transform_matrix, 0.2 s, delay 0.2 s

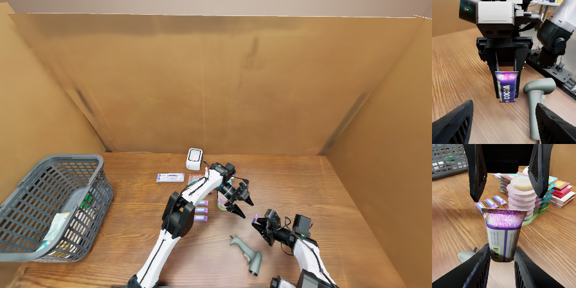R 245 -196 134, 54 77 -34, 80 -60 -9, 25. L 284 -153 181, -57 -74 -36, -80 59 7, 62. Camera -45 -14 913, 71 0 -71, 1 -100 1
right matrix: 0.269 0.798 0.540 0.245 0.221 -0.597 0.771 -0.196 0.937 -0.088 -0.337 0.134; gripper: 0.025
left matrix: -0.157 -0.805 -0.573 0.284 -0.328 0.590 -0.738 -0.153 0.932 0.072 -0.356 0.181; gripper: 0.062

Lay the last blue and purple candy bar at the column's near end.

right matrix: 0.256 0.801 0.541 0.247 0.231 -0.594 0.771 -0.197 0.939 -0.072 -0.337 0.137; gripper: 0.019
left matrix: -0.156 -0.804 -0.573 0.284 -0.327 0.590 -0.738 -0.153 0.932 0.072 -0.355 0.181
